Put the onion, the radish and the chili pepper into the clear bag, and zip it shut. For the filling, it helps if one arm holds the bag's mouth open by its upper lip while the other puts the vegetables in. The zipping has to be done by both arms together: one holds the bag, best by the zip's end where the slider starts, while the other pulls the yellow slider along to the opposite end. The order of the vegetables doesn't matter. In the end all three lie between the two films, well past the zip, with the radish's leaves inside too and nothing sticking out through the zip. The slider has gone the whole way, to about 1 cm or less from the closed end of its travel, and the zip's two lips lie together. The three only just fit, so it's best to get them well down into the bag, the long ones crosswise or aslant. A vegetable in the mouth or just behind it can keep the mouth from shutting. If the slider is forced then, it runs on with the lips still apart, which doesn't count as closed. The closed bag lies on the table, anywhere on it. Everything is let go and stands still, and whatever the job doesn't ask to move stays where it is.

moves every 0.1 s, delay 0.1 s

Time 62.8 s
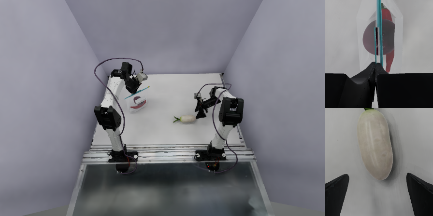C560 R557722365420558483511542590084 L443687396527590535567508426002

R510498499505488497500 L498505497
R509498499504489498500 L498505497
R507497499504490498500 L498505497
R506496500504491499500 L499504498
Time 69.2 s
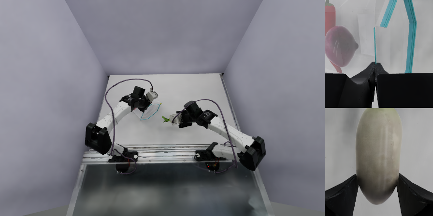C560 R527703348450581532485456589054 L463701371536582545568511427002

R490480517533509490490 L499502499
R488477517534509491490 L499501499
R489476516534509492490 L499501498
R488475516535509493490 L500501498
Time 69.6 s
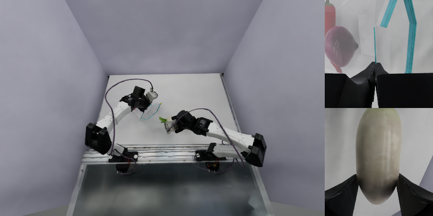C560 R521701346457575550477438575054 L463701371536582545568511427002

R488475516535509493490 L500501498
R487477515535509492490 L499502499
R486477513535508491490 L499501499
R486475511535507492490 L499501499
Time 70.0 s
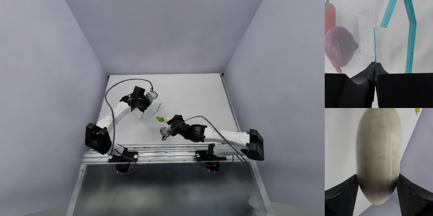C560 R516698345462563567471423556054 L463701371536582545568511427002

R486474509536507492490 L499501499
R486473508536507493490 L499501499
R486473506536507493490 L499501499
R492475507528508496490
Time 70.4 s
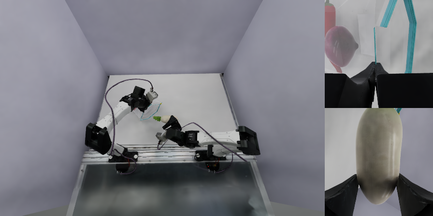C560 R510696345464547581461414533054 L463701371536582545568511427002

R493474505526508497490
R494473504524508499490
R494478502524507498490
R498483502519507498490
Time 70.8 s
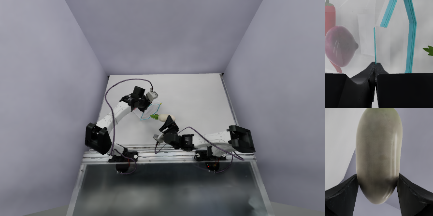C560 R506692344465531588457411514054 L463701371536582545568511427002

R499482502517508499490
R499480501516508500490
R498483499517507499490
R498487498517507497490
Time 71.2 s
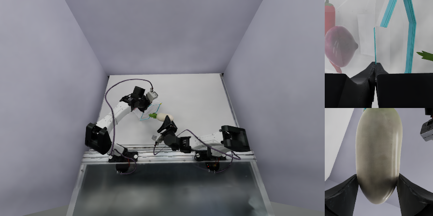C560 R503690344465520592454411502054 L463701370536582545568511427002

R500488499514507498490
R503486500511507501490
R506486500507508503490
R508489501505508503490
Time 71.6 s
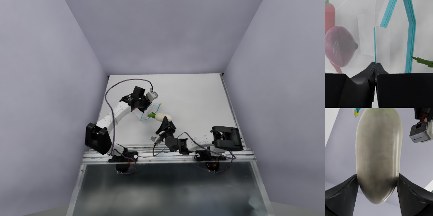C560 R501689343465512593451413492054 L463701370536582545568511427002

R508494501503508502490
R507496501503507501490
R506498501502506501490
R505498500501505501490
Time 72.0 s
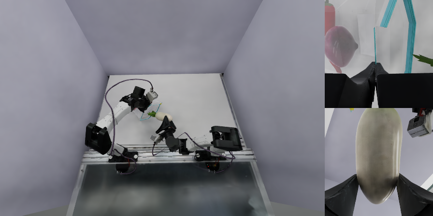C560 R502687344468509594452413492054 L463701370536582545568511427002

R503498500501503501490
R501498500
hold
hold
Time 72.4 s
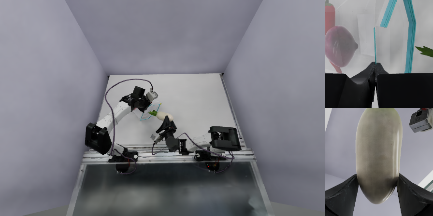C560 R503687343471507596452413492054 L463701370536582545568511427002

hold
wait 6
R495498508495499497490
R492497516491499493490
R491507520491500493490
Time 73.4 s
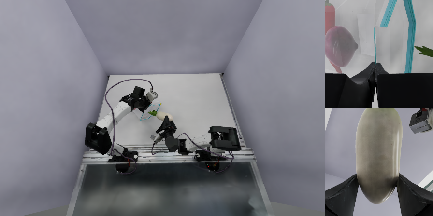C560 R502687344471509595450413493054 L463701370536582545568511427002

R494518521493500496490
R495533517495500496490
R492540516496500497490
R488526517493498494490
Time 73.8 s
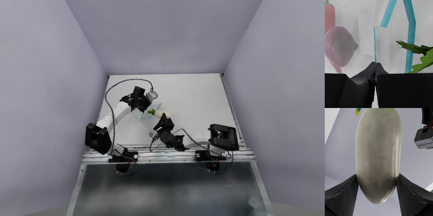C560 R498691349472516595444417498054 L463701370536582545568511427002

R486508520490497492490
R483494524487496491490
R483493525485496489490
R487502523483497490490
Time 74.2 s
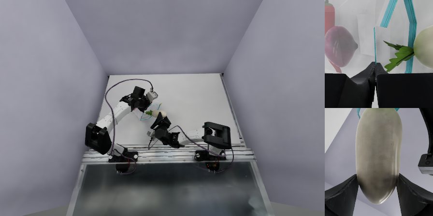C560 R492695355471526592437422503054 L463701370535582545568511427002

R489510521482498491490
R488516519485499500490 L502500499
R486522518488499508490 L504501498
R485526515491499514490 L505501497498502498499
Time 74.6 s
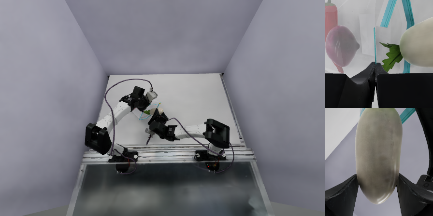C560 R487697361472542587429430511054 L462701371533582546568513428002

R483524514493499518490 L504501498
R481520514494499521490 L503500499
R481519515495499523490
R481518515493499521490
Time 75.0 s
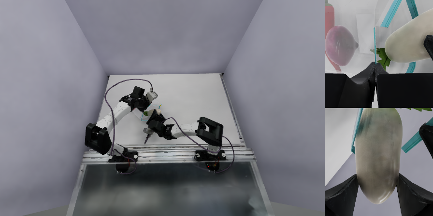C560 R482706364466545582436425515054 L462701370535582545567511427002

R482519515490499518490
R482520514488498515490 L500500502
R480516513488498514490 L500499503
R483512510490499512490 L500499503
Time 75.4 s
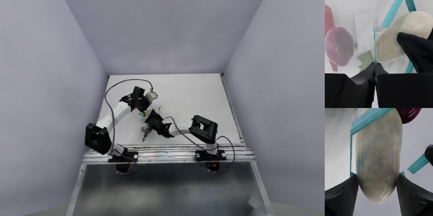C560 R478714368460548578445419521054 L463701370536582544567510426002

R486512507491499510490 L500499504
R489512506491499508490 L500499504
R490512505491499507490 L500499504
R493511505492499506490 L501498504
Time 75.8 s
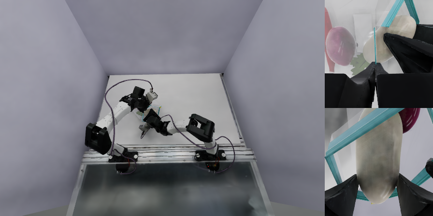C560 R474716371456550575451417527054 L462702370535583544567510427002

R495512504493499504490 L501498503
R495513503493499503490 L502497503
R494514503492499503490 L502497502
R494516503491498503490 L503497502
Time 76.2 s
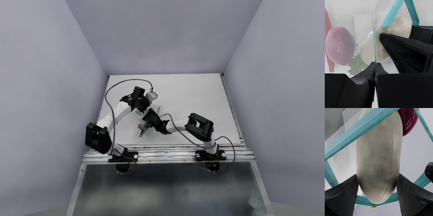C560 R472718372454551573454416529054 L462702370534583544568511427002

R495515501491498503490 L504497501
R496514500493498502490 L504497501
R497513498494498502490 L504498500
R498512497494498501490 L504498500
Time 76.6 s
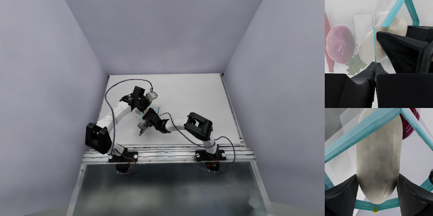C560 R471719374453552572456416532054 L462701370534583545568512427002

R498511497495498501490 L504498500
R498511497495498501490 L503498500
R498510497495498501490 L503499500
R498509497496498500490 L503499500
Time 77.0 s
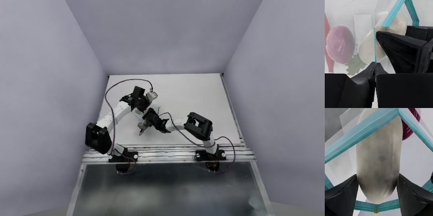C560 R471719374453552571457416533054 L462701370534583545568512427002

R498509496497498499490 L503499500
R498508496498497498490 L503499500
R499507496498497498490 L503499500
R499507496498497498490 L503499500
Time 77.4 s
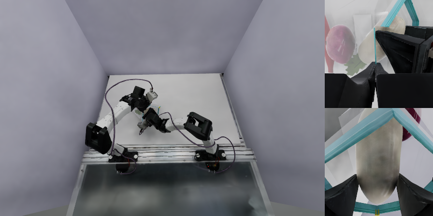C560 R471720374452553570459416535054 L462701370534583545568512427002

R499506495498498498490 L503499500
R499506495499498498490 L503499500
R500506495499498498490 L503499500
R500506496499498498490 L502499500
R500505496 L502499500
R500505496 L502499500
R500505496 L502499501
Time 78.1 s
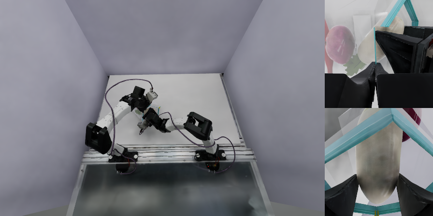C560 R471720374452553570458416535054 L462701370534583544567511427002

R500504496
R500504496
R500504496
R500504497
R500504497
R500504497
R500503497
R501503497
R501503498
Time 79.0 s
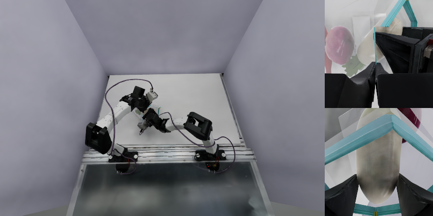C560 R470721374451554569458416535054 L463701370535583544567510427002

R501503498
R501502498
R501502499
R501502499 L499499502
R501502499 L499499502
hold
R501501499500500499509 L499499502
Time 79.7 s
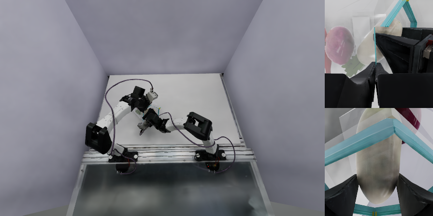C560 R470721373451554569458416535054 L463701370535583544567510426002

L499499502
L499499502
R502499503
R504499505
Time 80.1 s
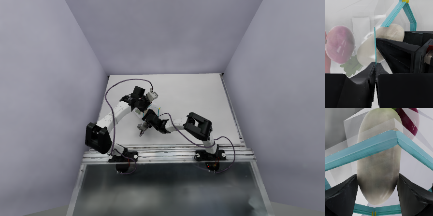C560 R469721372450554568456417534055 L463701370536583544567510426002

R505499506
R505498507500503501514
R505498507500503501513
R506497508501504501510 L498500501
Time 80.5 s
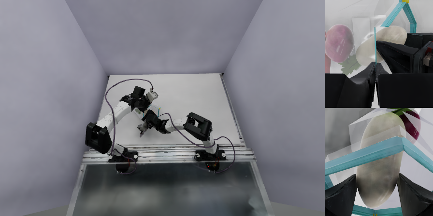C560 R468722371448555566455417534061 L463702370536583543567510426003

R508496510502506500500 L496498501
R510496511502507500500 L496498501
R510496511502507500500 L496498501
R515487503502507500500 L497498501
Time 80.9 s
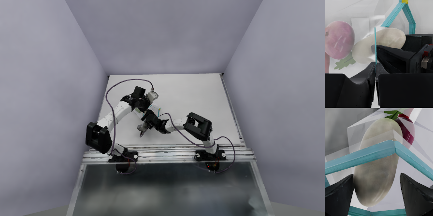C560 R468722370447555564455417534065 L464702370536583543566510426003

R521479495502506500500 L497498501
R527471485502506500500 L497498500
R531463477502505501500 L496499500
R522464482502504502500 L495500498
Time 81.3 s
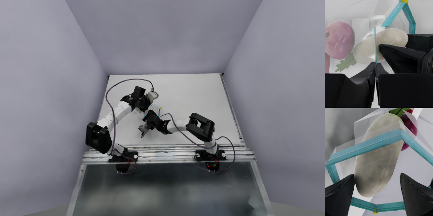C560 R472721367449557565453419535065 L465701371538582544566509426003

R522459484503505504500 L494500498500499503498
R524454487503506505500 L494501498500499503498
R522450489505506507500 L494504496498499503499
R515437497502510515500 L486503498492500508499
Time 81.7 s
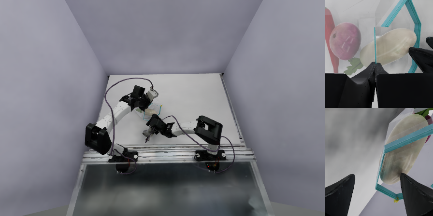C560 R481721358455565561445426538066 L465698372539579548567511427002

R511434504497513521500 L480497502488501512499
R512439509491517523500 L475490507485503516499
R511441511488518524500 L471494505482504518499
R507439514486519526495 L471501493480506518499
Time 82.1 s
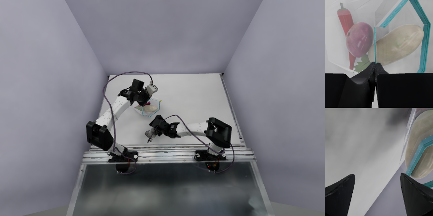C560 R488716354457570557449429549066 L463689378535581548567515427002

R506438516485519527495 L473502483480507517499
R505440515485518527493 L477500474482509514499
R504441514485518527500 L482496472484510511499
R503443514486519526500 L486496471487510509499
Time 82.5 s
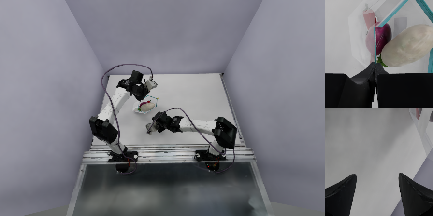C560 R493712355459578548465438570061 L459682380528587541562516423002

R501444514486519525500 L489497471488510507499
R500444515487519524500 L491511475492509501499
R500445516487519524500 L493519479497508495499
R499446516487520524494 L495526483502507490499
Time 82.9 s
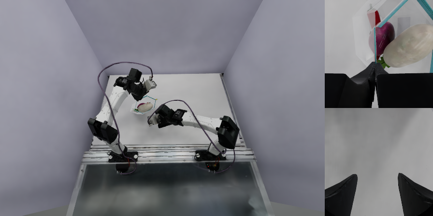C560 R498708355460584538484453587059 L457678376528588537556516419002

R499448517487520523494 L498524489507506486499
R497450517488519522493 L503515497507506488499
R496454518488519521500 L507510502504506491499
R496459518487519519500 L508508503501505495499
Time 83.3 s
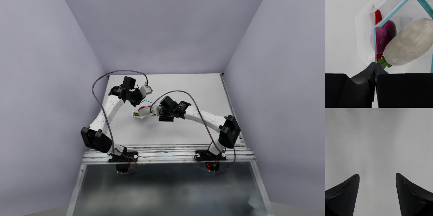C560 R502703355457586528505472596053 L454683372537583542556516419002

R496463518487519518500 L506512500498504497499
R495463519487520517500 L502514496496503499499
R495462520488520517500 L501515494495503500499
R493462521488520517494 L500513493495503500499
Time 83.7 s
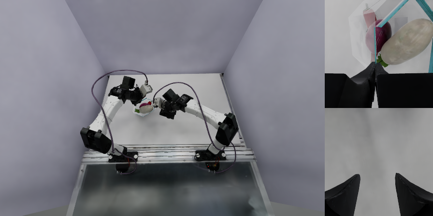C560 R504701356456588517524494597052 L455682373541580544555517418002

R494463521488520516494 L500510495496502500499
R494465521488519516494 L500507497497501500499
R494466522489519516500 L500505498
R494467522489519515500 L499504498
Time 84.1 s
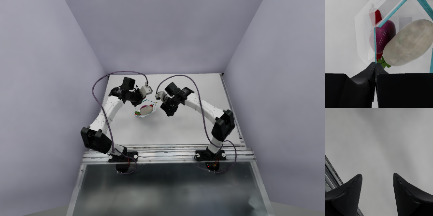C560 R505699357454588506542516589045 L456684372542580542553515417002

R493467523489519514500 L499504498
R492467523489519514495 L499504498
R493468523489519513495 L499504499
R494469523489520513495 L499503499
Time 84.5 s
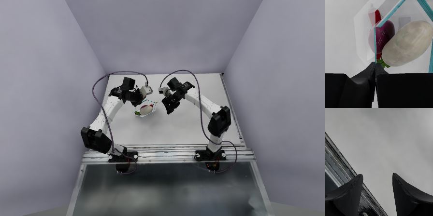C560 R506698359450587497556535575042 L456684372543581541553515417002

R494470524490520512500 L499502499
R493471524490519512500 L499501499
R493472524490519512500
R493472525489519512500
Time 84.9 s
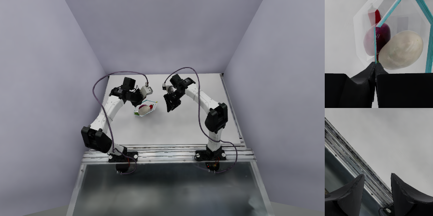C560 R506696360446584488567551554039 L456685372542581540553514416002

R493473525489519511500
R493473526489519511500
R493475525489518510500
R493475525489518510500
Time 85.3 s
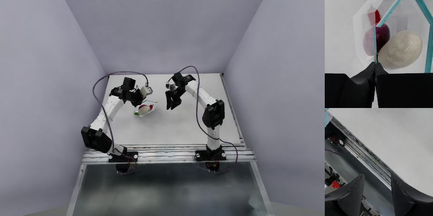C560 R505696363441579481573562528039 L456685372542581540553514416002

R493476526489518509500
R493476526489519509500
R493476526489519509500
R493477525489519509500
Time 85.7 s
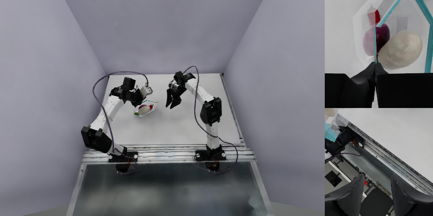C560 R504695366436573475575566501039 L456685372542581540553514416002

R493477527490518509500
R492478527489518509500
R492478528489518509500
R492479528488517509500
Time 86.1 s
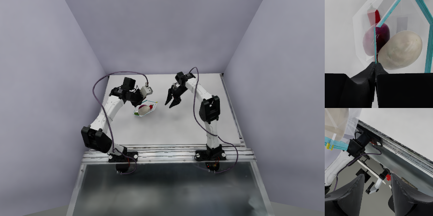C560 R502696368431566471572564474039 L456685372542581540553514416002

R492479529488517509500
R492479529489517509500
R493480528488517509500
R493479528490516509500
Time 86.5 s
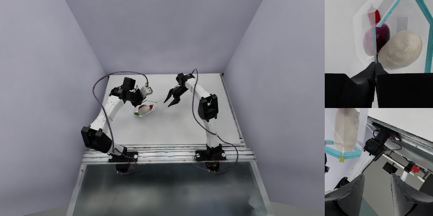C560 R500696372425558468565556449039 L455685372542581540553514416002

R493481527492515509500
R494484526494513508500
R495485525495512508500
R496486525495512508500
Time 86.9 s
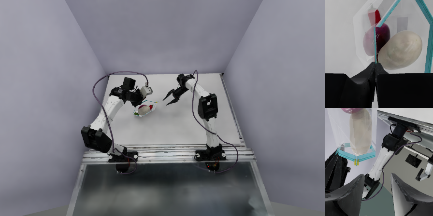C560 R497695375420551468557546432039 L455685372542581540553514416002

R496487524495512507500
R498487522499510506500
R499485520505507506500
R500483518508504506500
